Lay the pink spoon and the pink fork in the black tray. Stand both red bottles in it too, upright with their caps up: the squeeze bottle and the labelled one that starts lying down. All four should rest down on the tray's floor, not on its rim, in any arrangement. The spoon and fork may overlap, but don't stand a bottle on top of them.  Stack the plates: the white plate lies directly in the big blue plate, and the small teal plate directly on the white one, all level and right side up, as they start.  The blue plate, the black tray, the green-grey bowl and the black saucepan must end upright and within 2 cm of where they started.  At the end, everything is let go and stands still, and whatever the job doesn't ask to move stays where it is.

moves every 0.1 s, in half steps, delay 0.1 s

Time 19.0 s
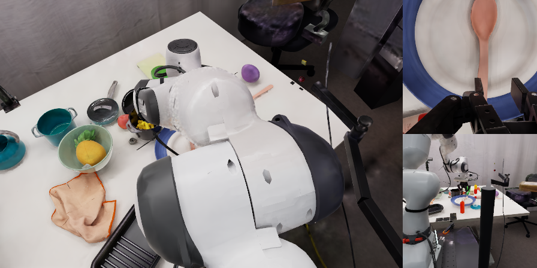C556 R484698383498600501402498481036e505576279

R515480504
R513486503
R510492500
R508496496
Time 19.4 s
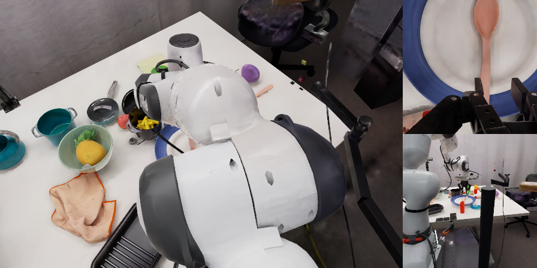C556 R485696384499600499402499481036e506576280

R505498497
R504498495
R502498497
R501498496
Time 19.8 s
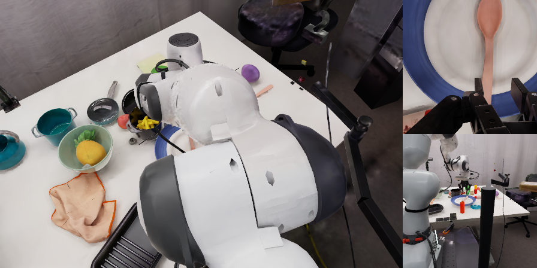C556 R486696384500600499402500481036e506575279

R501498496
R501498496
R501498496
R499498494
R498498496
R498500496
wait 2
